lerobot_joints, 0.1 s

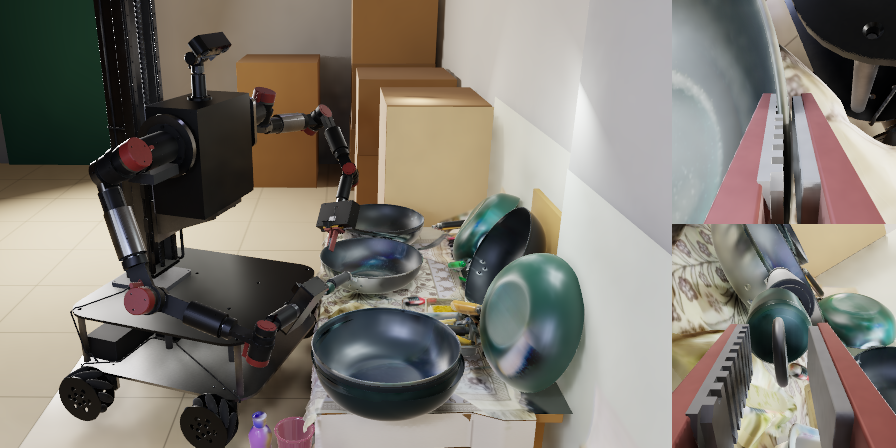R joints 120 -74 -110 -49 109 81 -162, 397 -116 126, 8 99 -13, 54 6 84, 20. L joints 16 18 30 -105 47 -33 -58, 271 300 80, 1 -68 -73, -91 29 -28, 3. Camera 978 -1620 909, -32 88 -34, 94 34 0
{"right_j1.pos": 120.4, "right_j2.pos": -73.8, "right_j3.pos": -109.6, "right_j4.pos": -48.6, "right_j5.pos": 109.3, "right_j6.pos": 80.6, "right_j7.pos": -161.7, "right_grip.pos": 29, "left_j1.pos": 16.3, "left_j2.pos": 18.3, "left_j3.pos": 30.0, "left_j4.pos": -105.2, "left_j5.pos": 47.0, "left_j6.pos": -32.9, "left_j7.pos": -58.4, "left_grip.pos": 4}

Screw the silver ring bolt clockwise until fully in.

{"right_j1.pos": 120.6, "right_j2.pos": -74.2, "right_j3.pos": -109.8, "right_j4.pos": -48.5, "right_j5.pos": 109.0, "right_j6.pos": 80.3, "right_j7.pos": -161.6, "right_grip.pos": 0, "left_j1.pos": 16.1, "left_j2.pos": 18.0, "left_j3.pos": 29.9, "left_j4.pos": -105.3, "left_j5.pos": 47.0, "left_j6.pos": -32.9, "left_j7.pos": -58.5, "left_grip.pos": 0}
